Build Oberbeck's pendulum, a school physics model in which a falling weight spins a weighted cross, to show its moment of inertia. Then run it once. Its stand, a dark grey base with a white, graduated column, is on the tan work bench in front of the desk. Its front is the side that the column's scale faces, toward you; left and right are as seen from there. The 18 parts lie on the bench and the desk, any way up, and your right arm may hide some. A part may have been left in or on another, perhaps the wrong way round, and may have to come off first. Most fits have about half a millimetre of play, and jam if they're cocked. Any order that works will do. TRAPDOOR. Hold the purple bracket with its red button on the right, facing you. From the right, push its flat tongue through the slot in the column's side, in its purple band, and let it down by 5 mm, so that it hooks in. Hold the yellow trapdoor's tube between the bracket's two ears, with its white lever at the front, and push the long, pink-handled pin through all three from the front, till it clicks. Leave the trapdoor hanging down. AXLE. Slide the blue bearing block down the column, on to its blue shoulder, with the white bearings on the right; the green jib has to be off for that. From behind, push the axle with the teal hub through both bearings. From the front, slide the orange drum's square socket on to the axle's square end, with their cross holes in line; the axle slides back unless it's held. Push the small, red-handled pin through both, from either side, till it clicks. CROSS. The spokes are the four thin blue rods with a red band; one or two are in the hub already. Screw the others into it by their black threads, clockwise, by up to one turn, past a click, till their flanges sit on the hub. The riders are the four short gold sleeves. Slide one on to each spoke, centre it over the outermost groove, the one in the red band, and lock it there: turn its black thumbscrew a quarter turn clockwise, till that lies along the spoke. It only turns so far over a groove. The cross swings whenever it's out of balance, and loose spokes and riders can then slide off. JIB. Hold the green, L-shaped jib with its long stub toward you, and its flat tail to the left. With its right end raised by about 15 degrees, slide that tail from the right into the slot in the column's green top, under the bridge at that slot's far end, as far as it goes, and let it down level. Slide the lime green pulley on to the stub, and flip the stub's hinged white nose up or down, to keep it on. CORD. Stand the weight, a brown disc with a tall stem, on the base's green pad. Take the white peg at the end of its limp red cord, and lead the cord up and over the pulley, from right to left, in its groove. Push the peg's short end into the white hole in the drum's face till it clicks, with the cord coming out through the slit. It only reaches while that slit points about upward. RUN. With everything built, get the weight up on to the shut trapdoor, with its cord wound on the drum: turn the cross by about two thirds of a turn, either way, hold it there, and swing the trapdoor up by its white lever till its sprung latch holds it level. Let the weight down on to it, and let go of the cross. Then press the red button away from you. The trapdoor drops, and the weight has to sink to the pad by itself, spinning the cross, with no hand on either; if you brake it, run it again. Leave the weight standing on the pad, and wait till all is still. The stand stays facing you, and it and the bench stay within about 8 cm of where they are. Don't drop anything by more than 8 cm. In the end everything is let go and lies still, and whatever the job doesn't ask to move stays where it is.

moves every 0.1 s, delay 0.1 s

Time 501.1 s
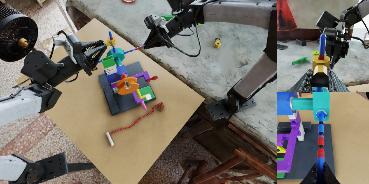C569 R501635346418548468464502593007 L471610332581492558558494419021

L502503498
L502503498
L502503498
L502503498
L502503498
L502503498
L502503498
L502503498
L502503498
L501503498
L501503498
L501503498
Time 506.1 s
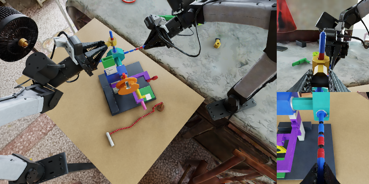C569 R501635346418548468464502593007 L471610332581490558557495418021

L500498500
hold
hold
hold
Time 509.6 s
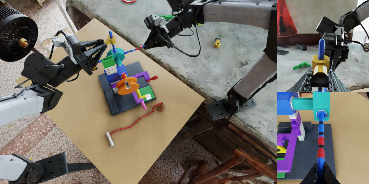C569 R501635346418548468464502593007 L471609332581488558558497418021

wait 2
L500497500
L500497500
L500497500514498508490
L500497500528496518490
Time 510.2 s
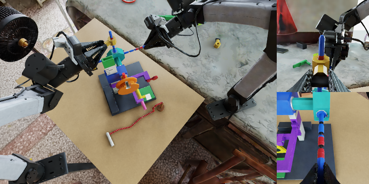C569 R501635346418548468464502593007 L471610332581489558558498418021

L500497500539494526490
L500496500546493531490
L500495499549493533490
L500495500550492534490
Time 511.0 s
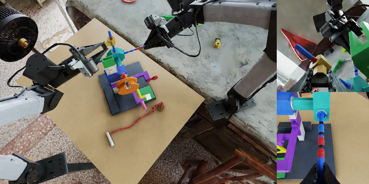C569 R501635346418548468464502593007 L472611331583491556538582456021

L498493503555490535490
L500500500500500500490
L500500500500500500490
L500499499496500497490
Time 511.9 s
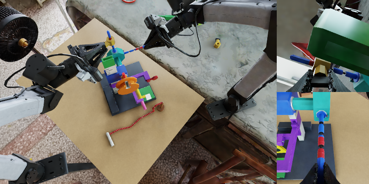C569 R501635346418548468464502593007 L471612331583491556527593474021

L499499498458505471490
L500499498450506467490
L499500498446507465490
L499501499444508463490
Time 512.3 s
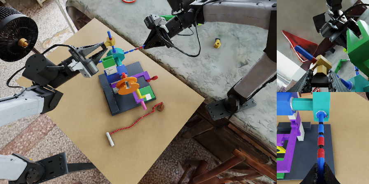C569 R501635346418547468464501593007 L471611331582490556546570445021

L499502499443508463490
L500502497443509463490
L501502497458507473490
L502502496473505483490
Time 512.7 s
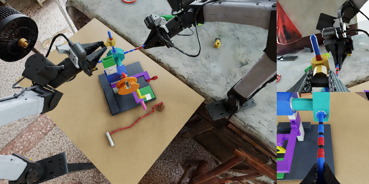C569 R501635346418547468464501593007 L471610332581489557558509419021

L501501496486503492490
L501501496493503496490
L501501496496502498490
L502500496498502499490
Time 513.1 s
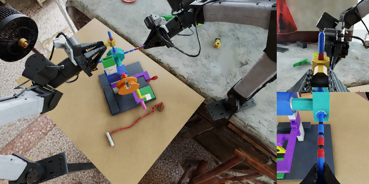C569 R501635346418547468464501593007 L470611332581489558558495418021

L502500496
L502500496
L502500496
L502499496
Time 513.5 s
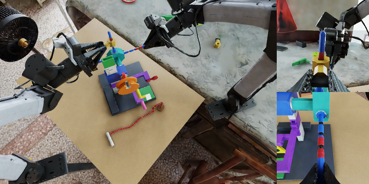C569 R501635346418547468464501593007 L470611332581489558557494418021

L502499496
L502498497
L502498497
L502497497
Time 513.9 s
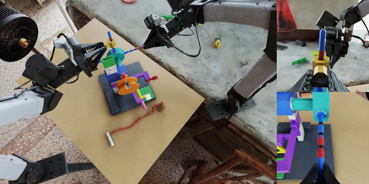C569 R501635346418547468464501593007 L470612332581490558557493418021

L501496497
L501496497
L501496497
L501496497
L501497497
L501497498
L501497498
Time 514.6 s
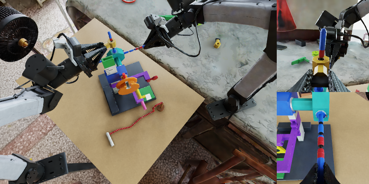C569 R501635346418547468464501593007 L471612331581490557557493418021

L501497498
L501497498
L497504503499498501490
L493510506497496502490
L493511507497495503490
L493511507497495503490
L494511507497495502490
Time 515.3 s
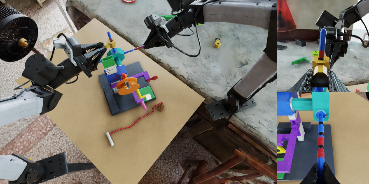C569 R501635346418547468464501593007 L470612331581491557557494418021

L494511507497496502490
L494511507496496502490
L494510507496496502490
L494511507496496502490
L494511507497496502490
L494510507497496501490
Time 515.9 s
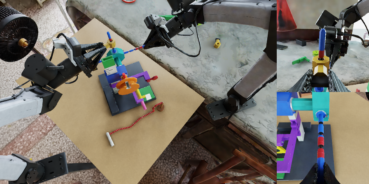C569 R501635346418547468464501593007 L470612331581491558558495418021

L495510506497496501490
L497510505497497501490
L498509504497498501490
L498509504497498501490
L498508503497498501490
L498508503497498501490
L499508503497498501490
L499508502497499501490
L499508502497499501490
L499508502497499501490
L502502498500501500490
L505495494502504499490
L505496494504504498490
L503497496506503496490
L503496496506503496490
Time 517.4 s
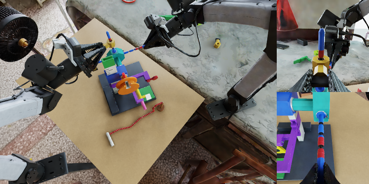C569 R501635346418547468464501593007 L470612332580490559559495419021

L503494496506503496490
L504491496504503497490
L504490496504503497490
L503489496503503498490
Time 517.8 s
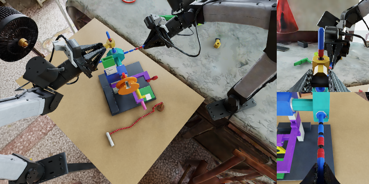C569 R501635346418547468464501593007 L470612332580489559559496419021

L503487497503503498490
L503487496503503498490
L504487496503503498490
L504487496503503498490
L503487496503503498490
L503487496504503498490
L503487496503503498490
L503487496503503498490
L503488497503503498490
L503488497503503498490
L503488497503502498490
L502488497503502498490
L502488498504502498490
L501489498504502498490
L501489498504501498490
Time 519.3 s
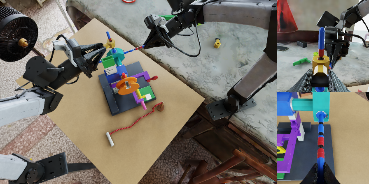C569 R501635346418547468464501593007 L470612331581489558558495418021

L501490498504501498490
L500490499504500498490
L500491499504500498490
L500491499504500499490
L500491499504500499490
L500491499504500499490
L500492499503500499490
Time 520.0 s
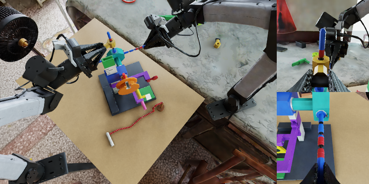C569 R501635346418547468464502593007 L470611331581488557557495418021

L500493499503500499490
L500495499
L500497500
L500498500
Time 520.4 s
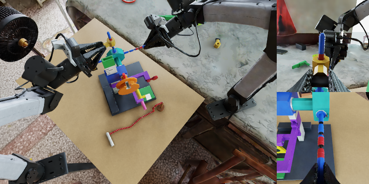C569 R501635346418547468464502593007 L470610331581486557557496418021

hold
hold
hold
hold
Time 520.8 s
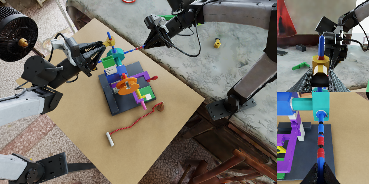C569 R501635346418547468464502593007 L470609331581485557557497418021

L497509503497498502490
L495516506495496503490
L493520508493495504490
L493520508493495504490
L494520508493495504490
L495520507493496504490
L495520507493496504490
L495520507493496504490
L495520507493496504490
L496519506493496503490
L496519506493496503490
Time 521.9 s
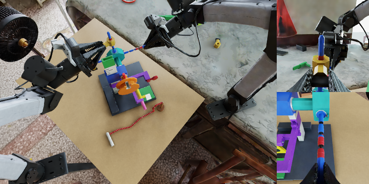C569 R501635346418547468464502593007 L470610331581487557557497418021

L496516505494496502490
L496513504495497502490
L497510503497498501490
L497508503497498501490
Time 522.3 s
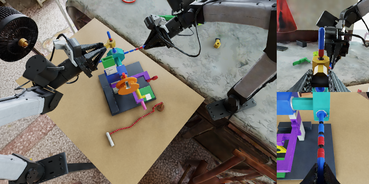C569 R501635346418548468464502593007 L470612332581490558558495418021

L497508503498498501490
L497508502498498501490
L497508502498498501490
L498507502
L498506502
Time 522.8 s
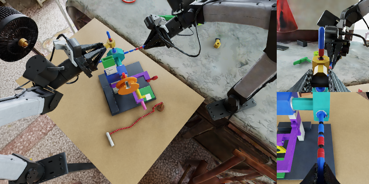C569 R501635346418548468464502593007 L470612332581490558558495419021

L498506501
L501497497501501499490
L504487492505504498490
L504488492506504497490
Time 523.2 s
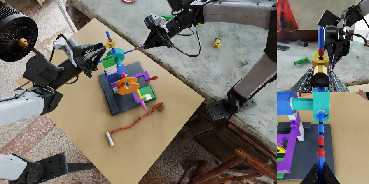C569 R501635346418547468464501593007 L470613332580490559559495419021

L504488493506504496490
L504487493506504496490
L504486493506504496490
L504486493506504497490
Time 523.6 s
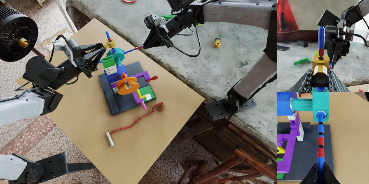C569 R501634346418547468464501593007 L469613332580489559559496419021

L504486493506504497490
L504486494506504497490
L504486494506504496490
L504486493506504497490
L504486493506504497490
L504486494506504497490
L504486494506504497490
L505486493506504497490
L505486493506504496490
L504486494506504496490
L504486494506504497490
L504495496503502499490
L503503498500501501490
L503508500498500503490
L503508500498500502490
L503507500498500502490
L503507499497501502490
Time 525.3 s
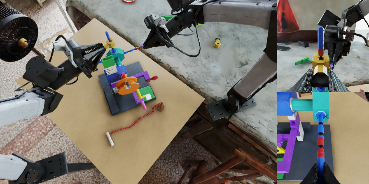C569 R501634346418547468464501593007 L469613332580489559559497420021

L503507499497501502490
L503507499497501502490
L503507499497501502490
L503507499497501501490
L503507499497501501490
L503507499497501501490
L503507499497501501490
L503507499497501501490
L502507499497501501490
L503507499497501501490
L503507499497501501490
L503507499497501501490
L503507499497501501490
L500502499499501500490
L498497498500501500490
L499499498504501495490
L499500498507501490490
L499500498507501490490
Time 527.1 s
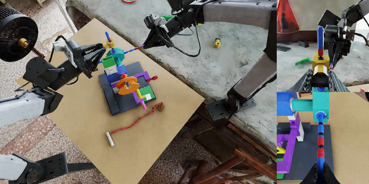C569 R501634346418547468464501593007 L469613332579486559560498420021

R501502499 L500498499504501492490
L500496499502501495490
R501502499 L500494499502501496490
R501502499 L500493499502501496490
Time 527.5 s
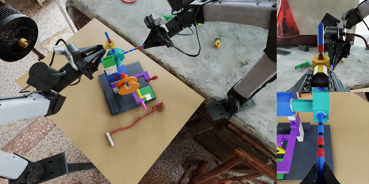C569 R501634346418547468464501593007 L469614332579483559559497420021

R501502499 L500491499502501496490
L500489498502501496490
R501502499 L500487498503501496490
R501502499 L500486498503501496490
R501502499 L500484498503501496490
R501502499 L500484498503501496490
R501502499 L500484498503501496490
R501502499 L500484498503501496490
R501502499 L500484498503501496490
R501502499 L500485498503501496490
R501502499 L500484498503501496490
L500484498503501496490
R501502499 L500485498503501496490
R501502499 L500484498503501496490
R501502499 L500484498503501496490
R501502499 L500484498503501496490
R501502499 L500485498503501496490
R501502499 L500485498503501496490
R501502499 L500484498503501496490
R501502499 L502494498501501499490
R501502499 L504502497499502501490
R501502499 L504505497499502502490
R501502499 L504505497
R501502499 L504503497
R501502499 L504502497
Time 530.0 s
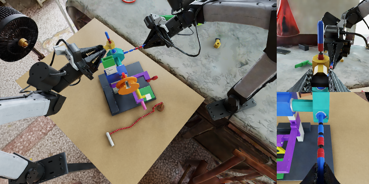C569 R501634346418547468464501593007 L469615332579484559559497420021

R500502499 L504502497
L504501497
L504501497
L504501497
L504501497
L504501497
L504501497
L503501497
L504500497
L503501497
L503501497
L504501497
L504501497
L500497498501501500490
L497494498502500499490
L498495498505500494490
L498497498508500490490
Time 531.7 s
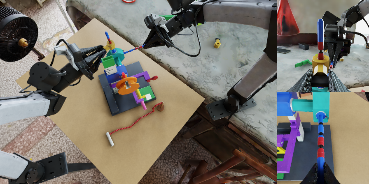C569 R501634346418547468464501593007 L469615332579484559559497420021

L498496498508500490490
L499495499506500492490
L498490498505500494490
L498489498505500494490
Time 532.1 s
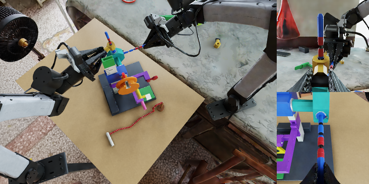C569 R501634346418547468464501593007 L469617332578479559559497420021

L498487498505500495490
L498485498505500495490
L498483498505500495490
L498482498505500495490
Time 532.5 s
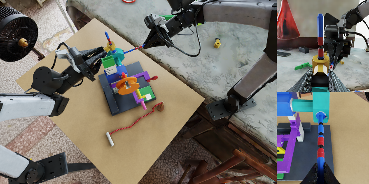C569 R501634346418547468464501593007 L469617332578479559559497420021

L498480498505500495490
L497478498505500495490
L497476498505500495490
L497474498505500495490
L497475497505500495490
L497475498505500495490
L497475498505500494490
L497475498506500494490
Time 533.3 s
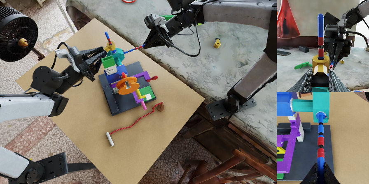C569 R501634346418547468464501593007 L469617332578480559559497420021

L497475498506500494490
L497475498506500495490
L497475498506500495490
L497475498506500495490
L497475498506500494490
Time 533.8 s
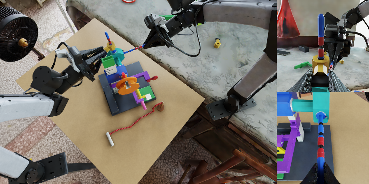C569 R501634346418547468464501593007 L469617332578480559559496420021

L498475498506500494490
L497475498506500494490
L497475498506500495490
L497475498507500495490
L498475498507500495490
L502490497503501498490
L505502497499502502490
L507508497497502503490
L506508497498502503490
L505503497
L504499497
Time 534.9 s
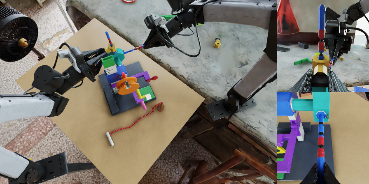C569 R501635346418547468464501593007 L470619332579484559560495420021

L504499497
L504499497
L504499497
L504499497
L504499497
L504499497
L504499497
L504499497
L504499497
L504499497
L504499497
L504499497
L504499497
L500494498502501499490
L495488498504500498490
L496490498506500494490
L497492498509499490490
L497491498509500491490
L497490498508500492490
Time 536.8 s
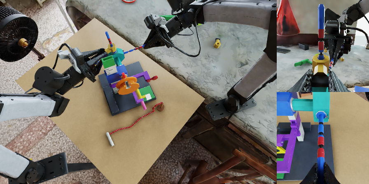C569 R501634346418547468464501593007 L470620332578480559560497420021

L497489498506500494490
L497489498505500494490
L497487498505500494490
L496485498505500494490
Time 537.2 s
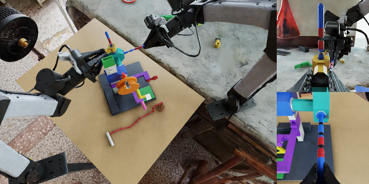C569 R501634346418547468464501593007 L470620332578479559560497420021

L496483498506500493490
L496481498506500493490
L496479498506500493490
L496477497506500493490
L496476497506500493490
L496474497507500494490
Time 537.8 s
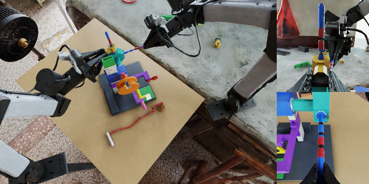C569 R501634346418547468464501593007 L470620332578479559560496420021

L496472497507500494490
L496470497507500494490
L495468497507500494490
L495467497507500494490
L495465497507500493490
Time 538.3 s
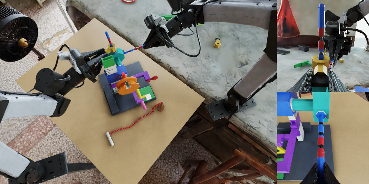C569 R501634346418547468464501593007 L470620332578480559560495420021

L495463497508500493490
L495464497509500493490
L495464497509499493490
L495464497510499493490
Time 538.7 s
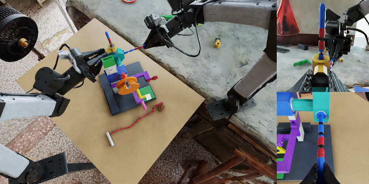C569 R501634346418547468464501593007 L470619332578481559559494420021

L495464497510499493490
L495464497510499493490
L495464497510499493490
L495464497510499492490
